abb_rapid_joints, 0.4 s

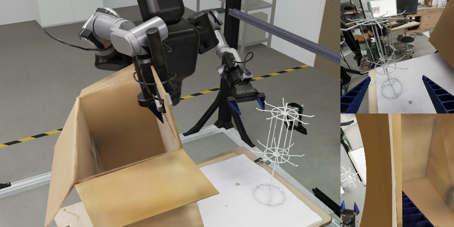R joints 43 -164 -52 -47 -153 93 -64, 461 -217 567, 7 21 -98, -26 -94 -22, 6. L joints 64 46 11 -136 9 -17 62, 249 313 348, 93 -27 -24, -29 -96 -2, 103. Camera 1421 -718 1223, -76 41 -50, 48 88 0
T_ROB_R: MoveAbsJ [43.2,-164.1,-52.2,-47.4,-153.1,93.4,-63.8], vmax, fine, tool0;
T_ROB_R: g_MoveTo 6.3;
T_ROB_L: MoveAbsJ [64.3,46.2,11.0,-135.8,9.0,-17.4,62.2], vmax, fine, tool0;
T_ROB_L: g_MoveTo 103.4;

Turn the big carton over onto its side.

T_ROB_R: MoveAbsJ [43.4,-163.7,-49.3,-44.7,-155.0,88.5,-47.3], vmax, fine, tool0;
T_ROB_R: g_MoveTo 0.0;
